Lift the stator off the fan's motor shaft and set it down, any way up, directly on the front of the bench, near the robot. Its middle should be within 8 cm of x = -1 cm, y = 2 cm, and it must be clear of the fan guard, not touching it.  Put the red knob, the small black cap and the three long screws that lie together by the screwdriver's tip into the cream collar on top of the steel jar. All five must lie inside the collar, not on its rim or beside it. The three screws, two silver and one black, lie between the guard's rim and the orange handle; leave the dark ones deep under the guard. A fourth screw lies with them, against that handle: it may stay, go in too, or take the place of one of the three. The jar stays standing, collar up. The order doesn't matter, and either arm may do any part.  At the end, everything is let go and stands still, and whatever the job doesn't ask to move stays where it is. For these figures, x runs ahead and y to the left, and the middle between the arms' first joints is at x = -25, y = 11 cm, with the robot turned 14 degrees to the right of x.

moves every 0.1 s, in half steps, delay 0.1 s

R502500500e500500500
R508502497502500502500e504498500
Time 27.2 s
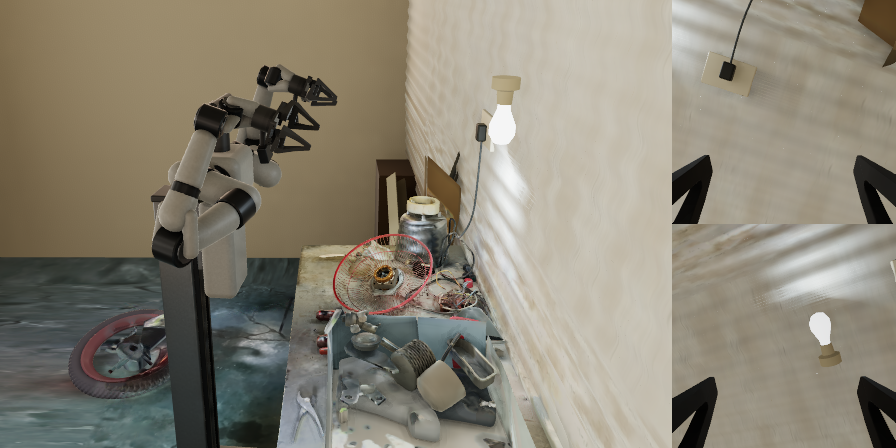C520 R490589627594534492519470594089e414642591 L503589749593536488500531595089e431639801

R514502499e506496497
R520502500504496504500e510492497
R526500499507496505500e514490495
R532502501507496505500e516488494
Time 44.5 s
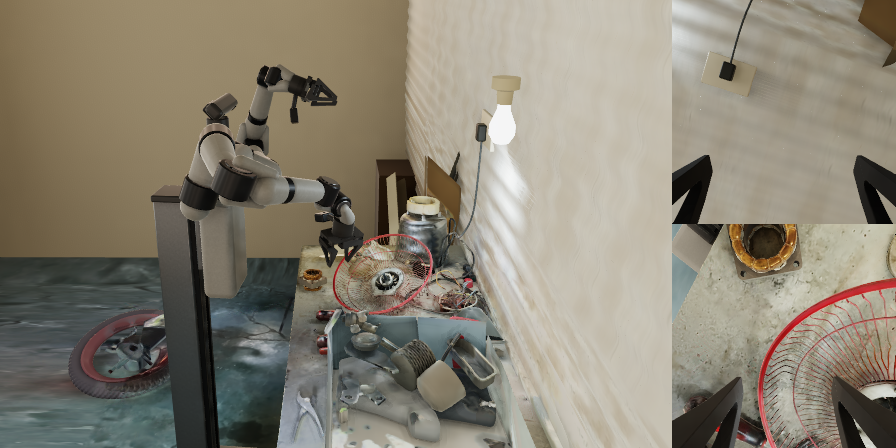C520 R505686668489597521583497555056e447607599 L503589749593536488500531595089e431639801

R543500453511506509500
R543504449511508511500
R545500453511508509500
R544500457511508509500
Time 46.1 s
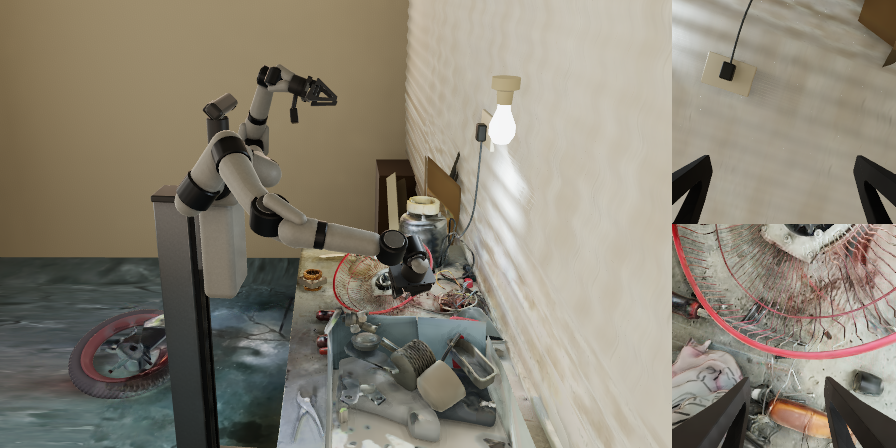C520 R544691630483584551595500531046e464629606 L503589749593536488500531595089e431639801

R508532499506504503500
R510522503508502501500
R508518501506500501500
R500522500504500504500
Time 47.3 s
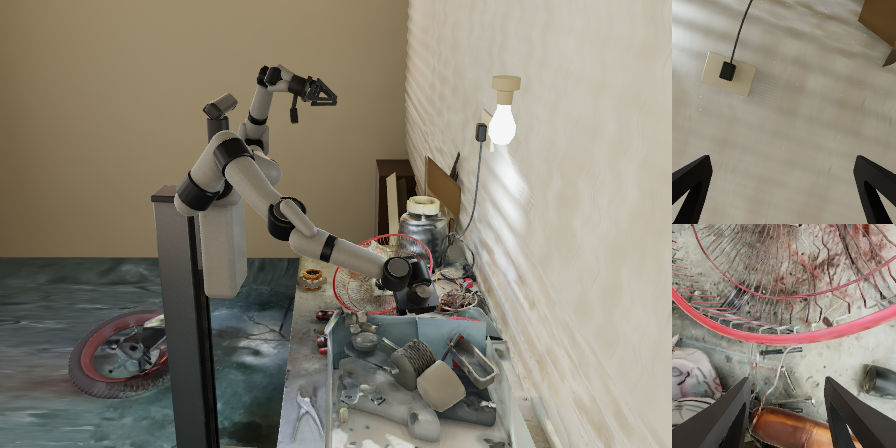C520 R546703628482580557596502527046e473635615 L503589749593536488500531595089e431639801

hold
R500496500
hold
hold
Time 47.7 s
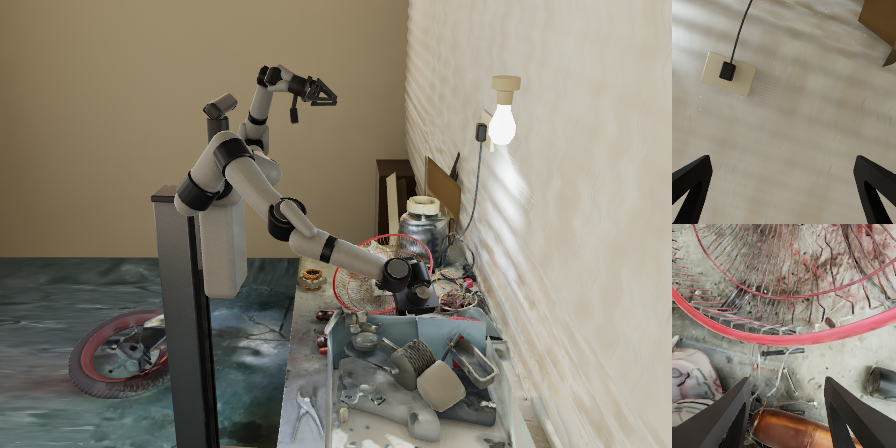C520 R546704628481580557596502528046e473635615 L503589749593536488500531595089e431639801

hold
hold
R497508510502498500500
R492518519504496502500
R489526525506494501500
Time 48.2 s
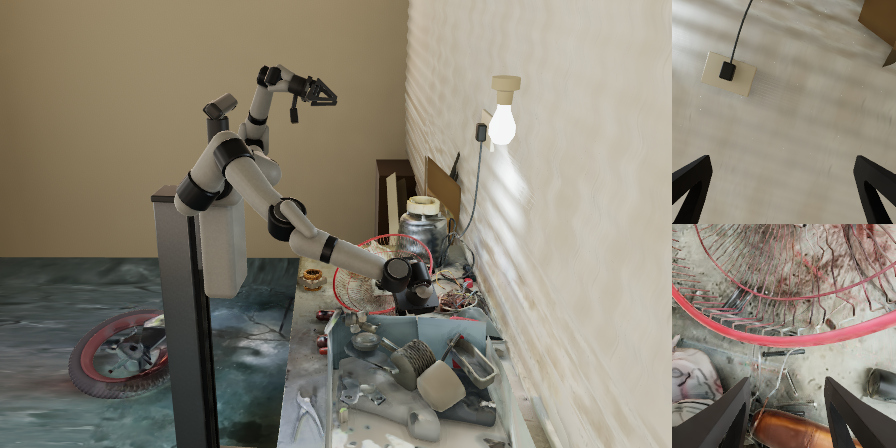C520 R546704629481580558596502529046e474636615 L503589749593536488500531595089e431639801

R491528527508492501500
R494518517506494499500
R493516511
R495514509
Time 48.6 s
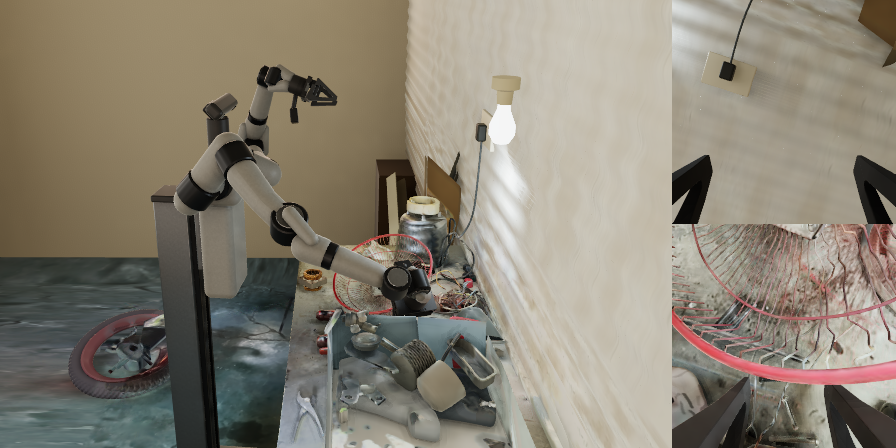C520 R544708633478577560594501533046e474639617 L503589749593536488500531595089e431639801

R499510506e505496508
R499508506e507496509
R501506506
R507500509
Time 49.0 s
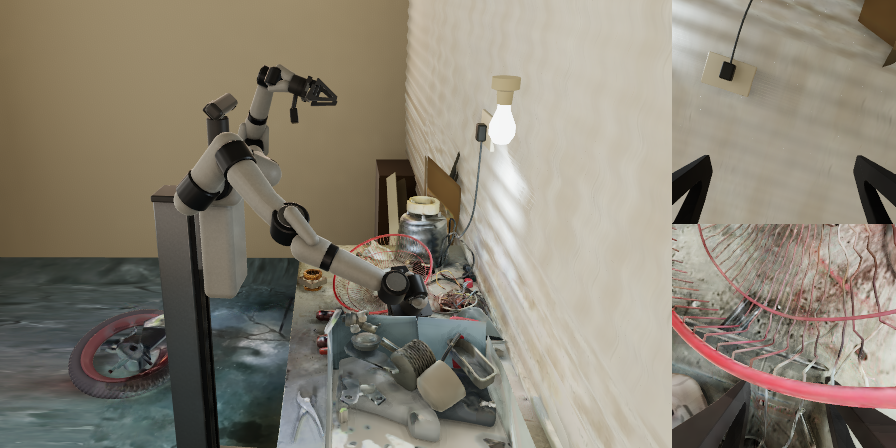C520 R542712634476577559594503534046e475639618 L503589749593536488500531595089e431639801

R507500507
R503500506
R502502504
R504502504
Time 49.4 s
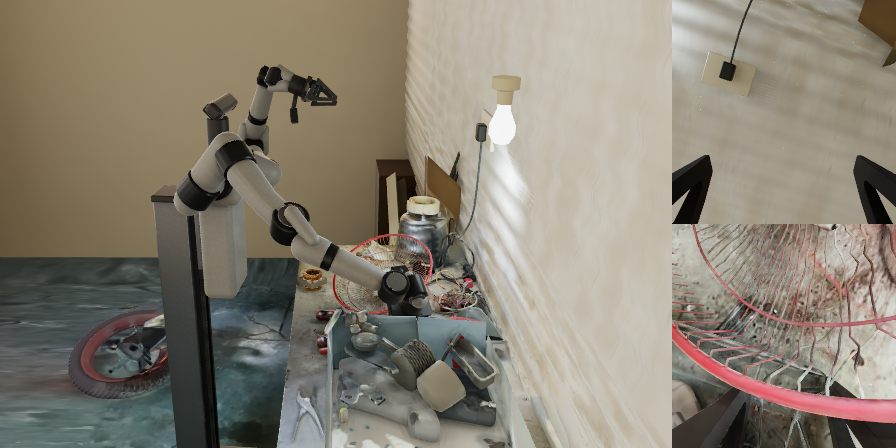C520 R542712635477577559594503534046e475639618 L503589749593536488500531595089e431639801

R504504502
R504504502
R500508500
R498512500
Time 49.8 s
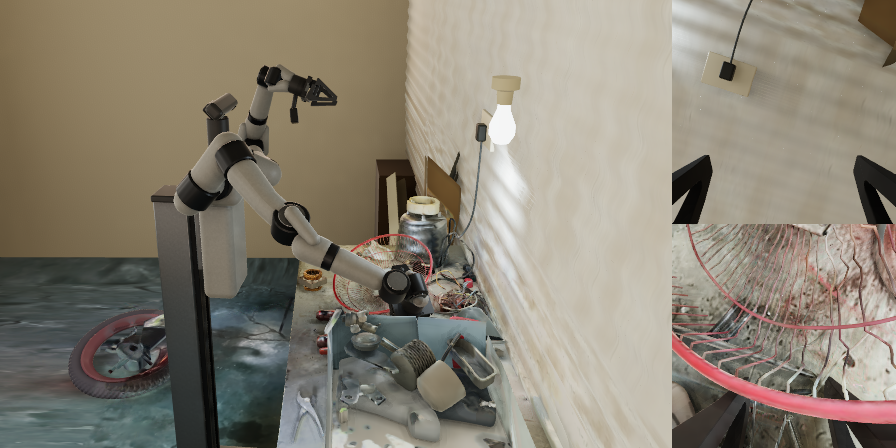C520 R543711635478577560594501534046e475639619 L503589749593536488500531595089e431639801

R500508500
R500506500
R498506502
R498506502
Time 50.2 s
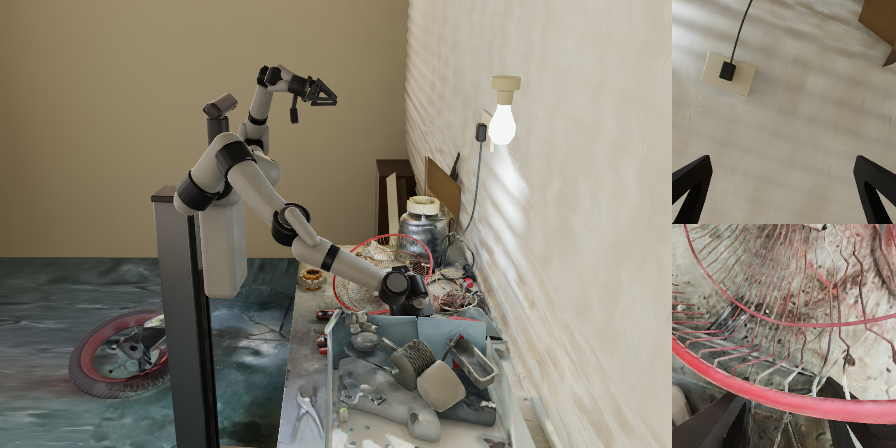C520 R544712635478577560594501533046e475640619 L503589749593536488500531595089e431639801

R498504500
R498504500
R498504500
R498504500
R498504500500500502484
R498506500500500502484
R498500496500500502492
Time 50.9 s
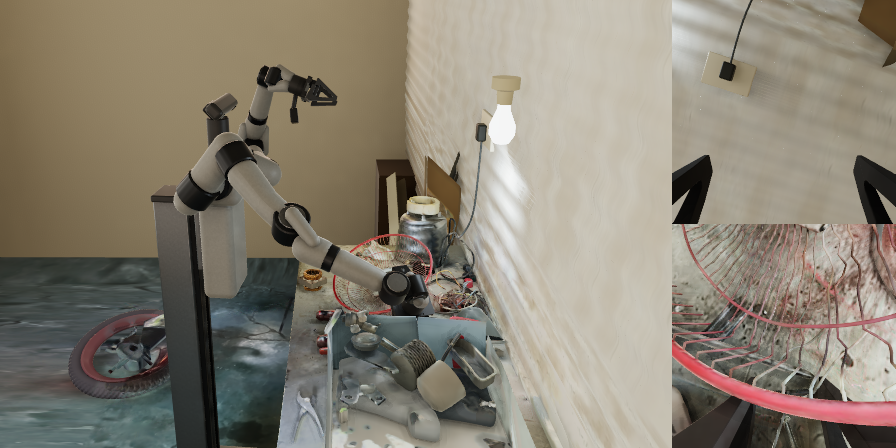C520 R544712636479577560594500533036e475640619 L503589749593536488500531595089e431639801

R499492490
R501484488
R503480488
R510466479496504498506
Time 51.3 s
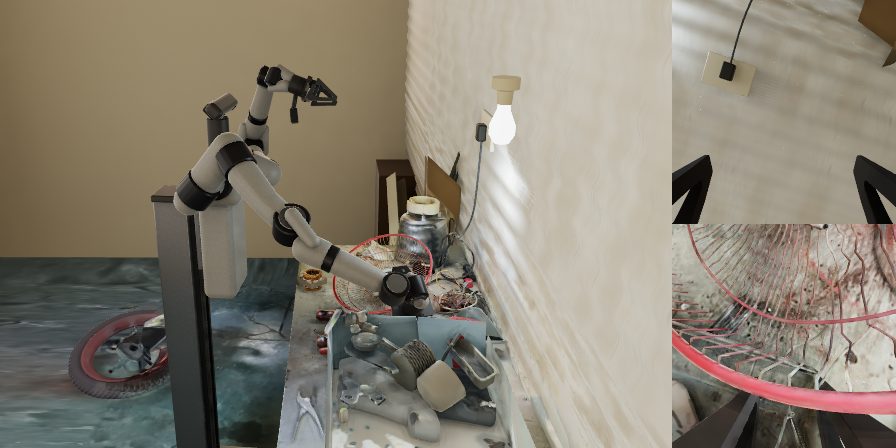C520 R543712635477577560594502533034e475639619 L503589749593536488500531595089e431639801

R517452466492510499500
R522446462490514497500
R523448469491512495500
R516468484496508496500
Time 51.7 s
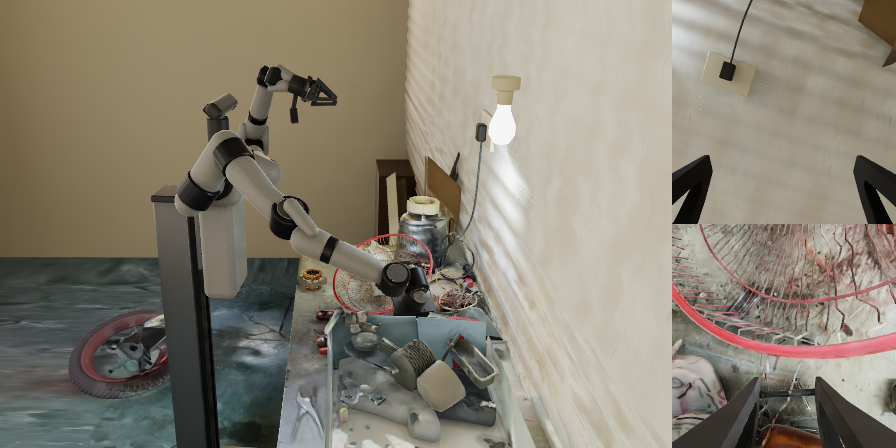C520 R544706629479580557596505529034e475634617 L503589749593536488500531595089e431639801

R511482493
R508490499
R506490501
R506490501
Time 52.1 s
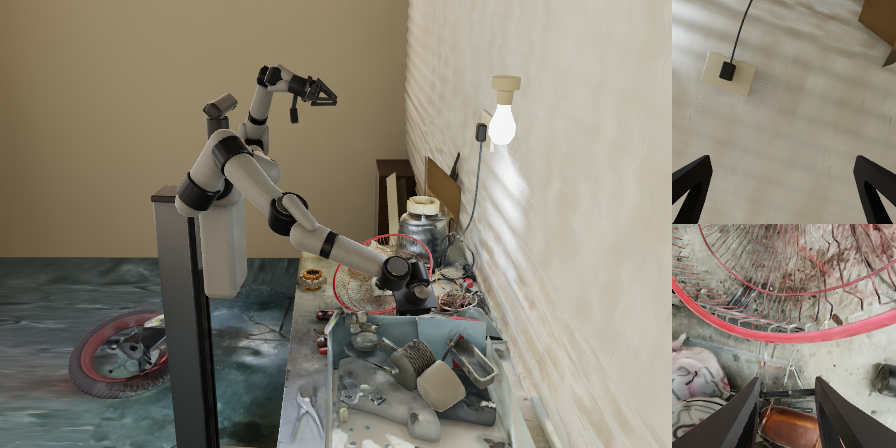C520 R545704628481581556596505527034e474632616 L503589749593536488500531595089e431639801

R506494499
R506494497
R504496500
hold
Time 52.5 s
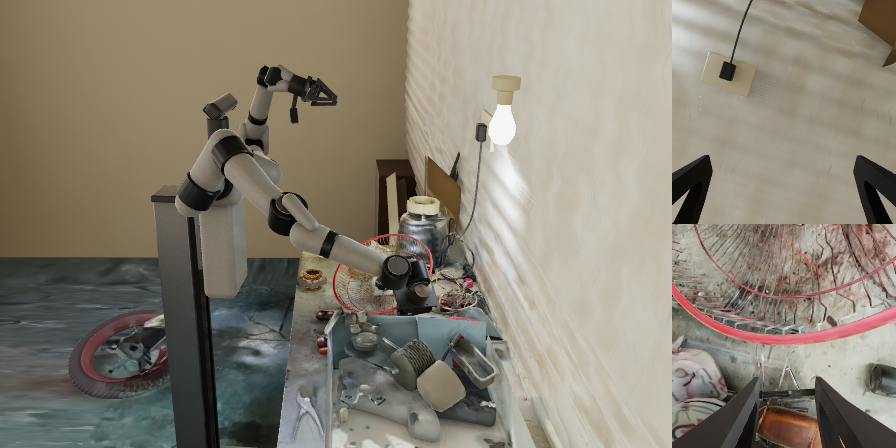C520 R546703628482580557596504526034e474632616 L503589749593536488500531595089e431639801

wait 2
R500482498500500498500
R498464498
R501424494499504492500
R503398490499506490500
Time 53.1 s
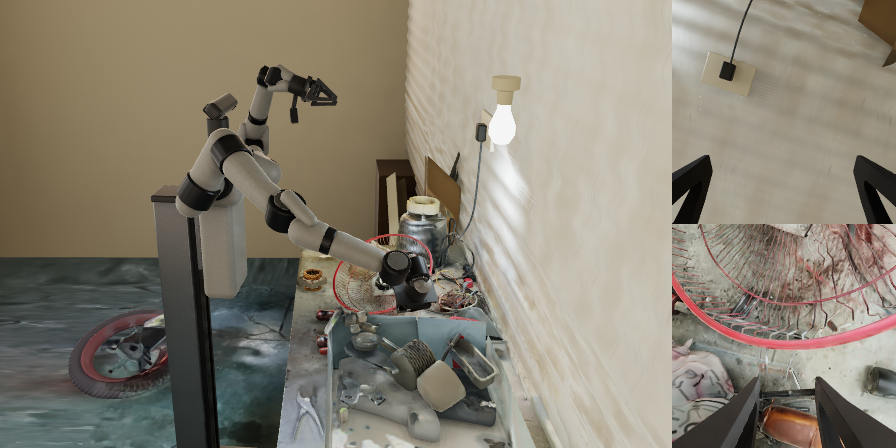C520 R545701628481580556596504527034e473630615 L503589749593536488500531595089e431639801

R508384499499506488500
R509388511499508488500
R507418533499506490500
R511442547499504492500
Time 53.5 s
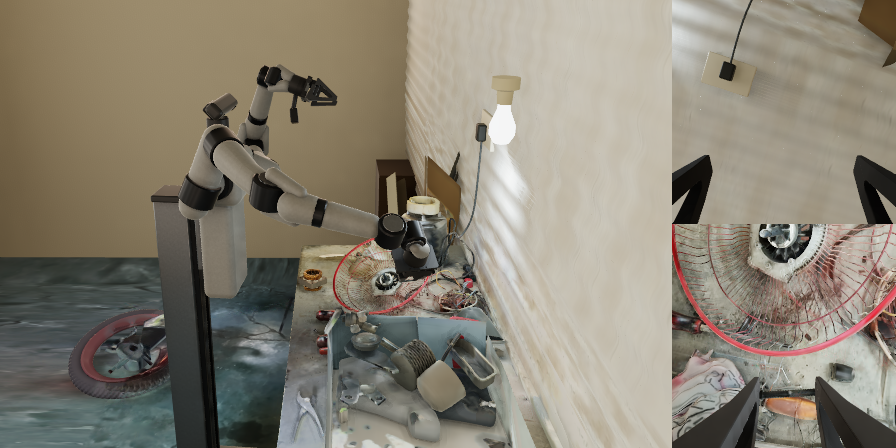C520 R546678630490582556598497522034e465616609 L503589749593536488500531595089e431639801

R512462559499502494500
R511472567501504494500
R511476567501504494500
R513478569499502492500
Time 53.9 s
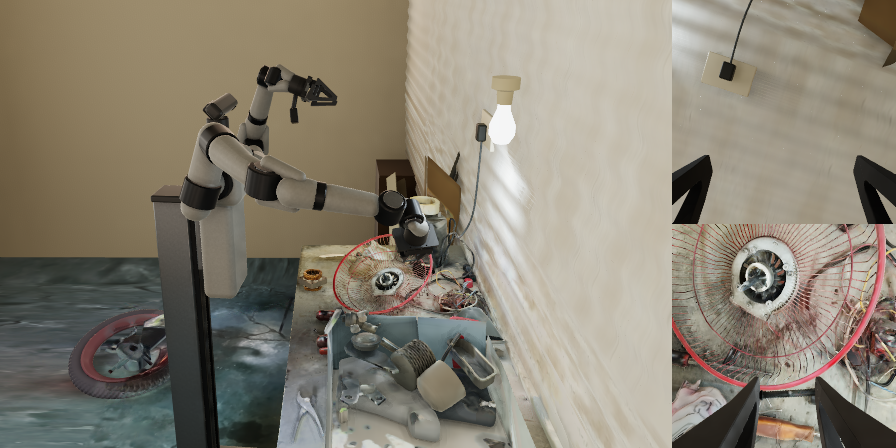C520 R549670642495583556598493519034e463610609 L503589749593536488500531595089e431639801

R515482571499502494500
R512488577502502496500
R514490579501502494500
R514492577
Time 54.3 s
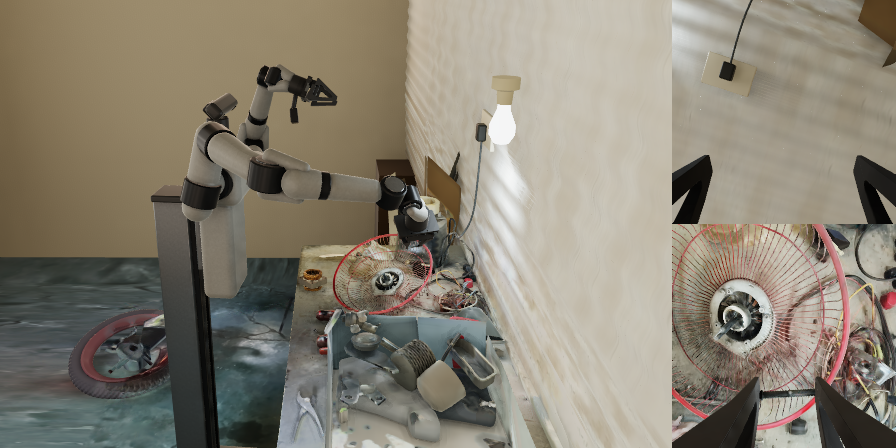C520 R552667656501583556598488516034e464607612 L503589749593536488500531595089e431639801

R512492575500500496500
R512492577501502494500
R512492579501502494500
R512492577500502496500
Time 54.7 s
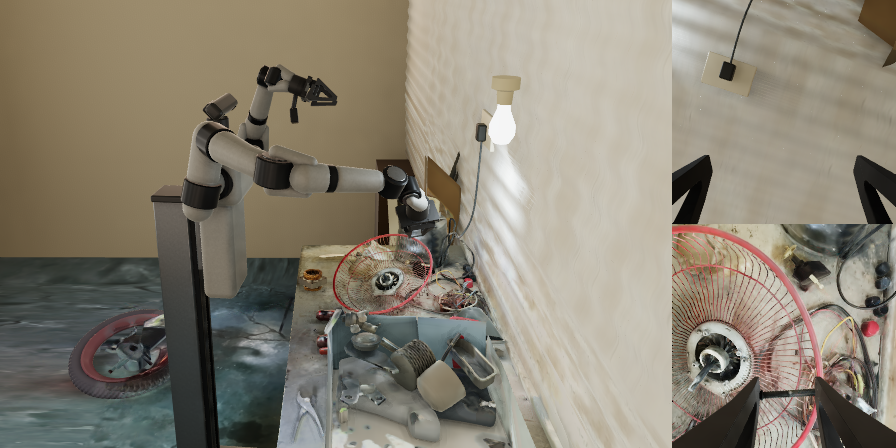C520 R555665670505583556598484514034e467606616 L503589749593536488500531595089e431639801

R512492577500502496500
R510492579501500494500
R510494579501500494500
R510492579502502496500
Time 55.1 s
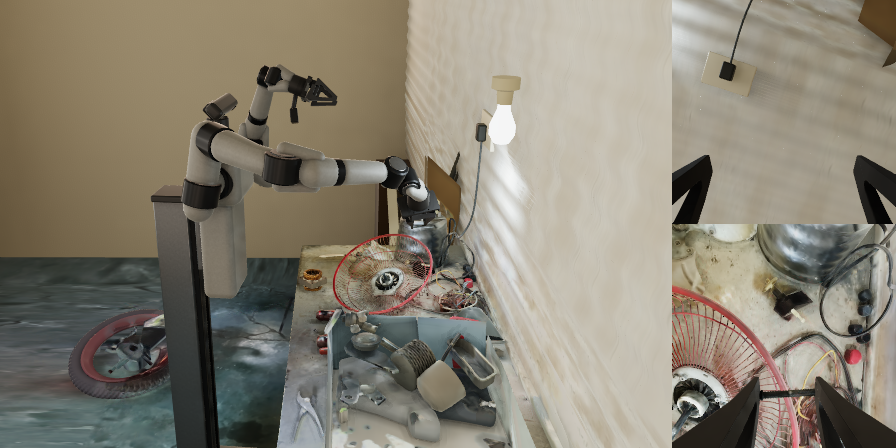C520 R558663684509583555597481512034e472605622 L503589749593536488500531595089e431639801

R512490579502502496500
R514488579501502494500
R516488577499502494500
R514490575499502494500
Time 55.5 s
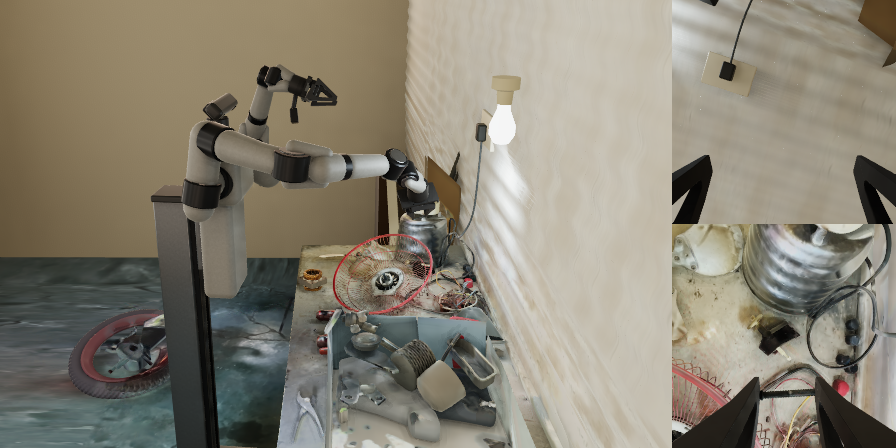C520 R561662700513583555597478510034e476606629 L503589749593536488500531595089e431639801

R514490577501502494500e524514542
R516490575499502494500e523516544
R516494575501502494500
R512500575500502496500
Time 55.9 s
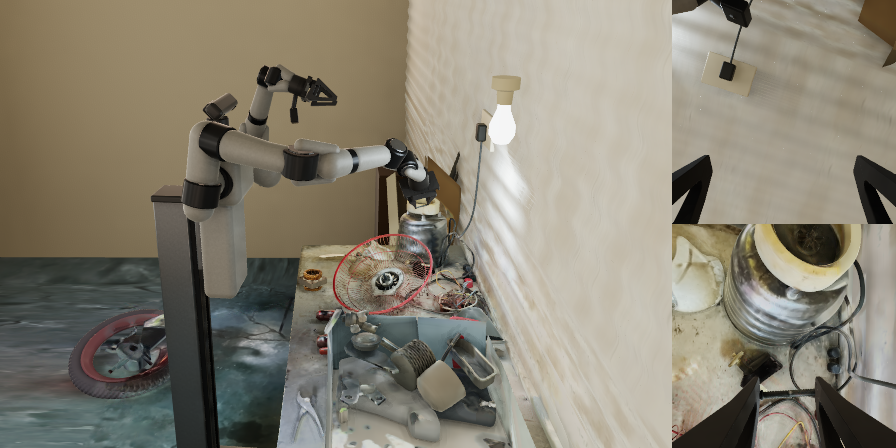C520 R564659714517582555596474508034e481607638 L503589749593536488500531595089e431639801

R512496575500502496500
R514492577501502494500
R512492577501502494500
R512494577499502494500
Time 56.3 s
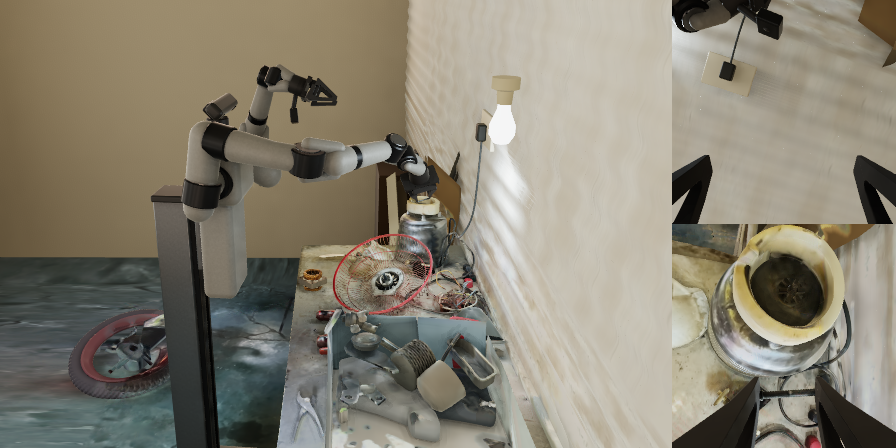C520 R567658727520582554596472506034e484608648 L503589749593536488500531595089e431639801

R512496577499502494500
R512496577
R505498550
R500514540500498498500
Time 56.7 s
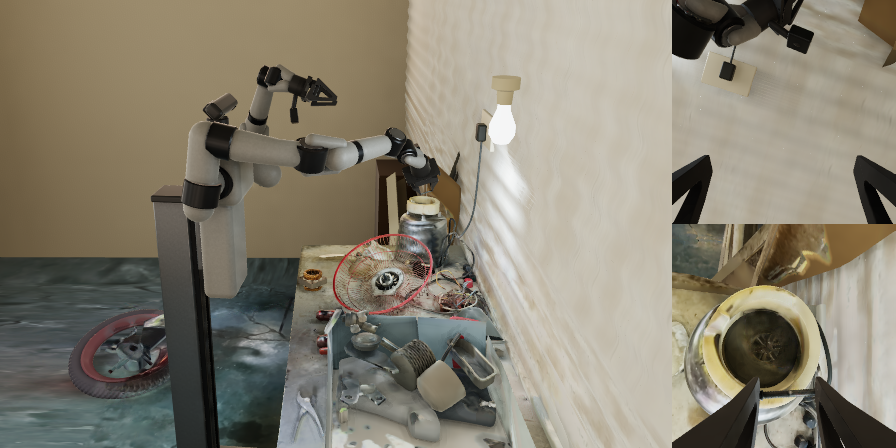C520 R571657741525581553595468504034e485609663 L503589749593536488500531595089e431639801

R505526534
R504528538502500498500
R500520536
R501514526
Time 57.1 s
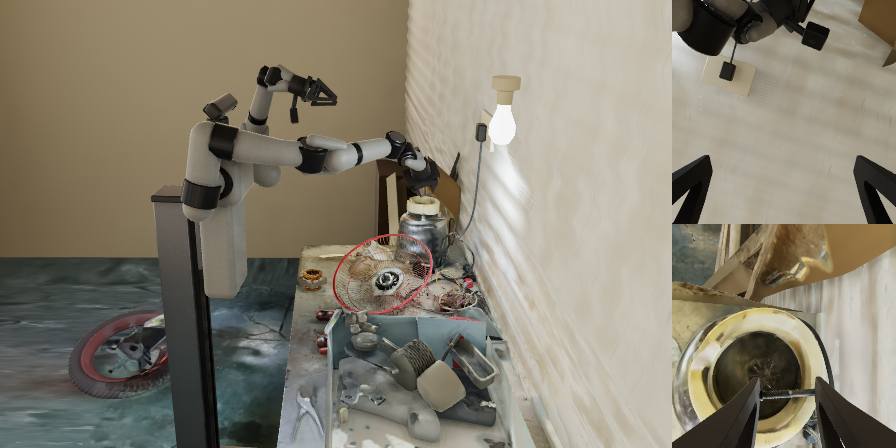C520 R572661746527581552594467503034e485611671 L503589749593536488500531595089e431639801

R502514516
R501518510
R501518506
R501514508
